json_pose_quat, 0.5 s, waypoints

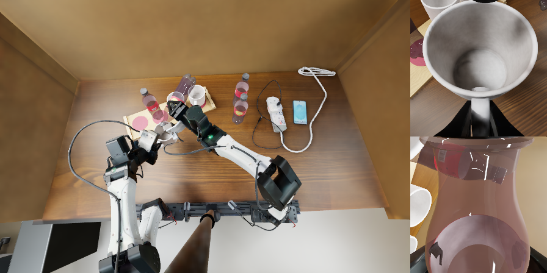R 416 182 254, 69 68 -23, -2 35 94, 59. L 276 255 177, 64 -35 -68, -47 -88 1, 13. Camera 56 25 879, 34 4 -94, 1 -100 -4
{"right": {"position": [0.416, 0.182, 0.254], "rotation": [0.313, 0.205, 0.759, 0.533], "gripper": 0.059}, "left": {"position": [0.276, 0.255, 0.177], "rotation": [0.102, 0.890, -0.219, 0.386], "gripper": 0.013}}

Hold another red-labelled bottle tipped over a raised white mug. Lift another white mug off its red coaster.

{"right": {"position": [0.416, 0.182, 0.255], "rotation": [0.071, 0.486, 0.616, 0.615], "gripper": 0.017}, "left": {"position": [0.275, 0.260, 0.176], "rotation": [0.101, 0.893, -0.214, 0.384], "gripper": 0.000}}
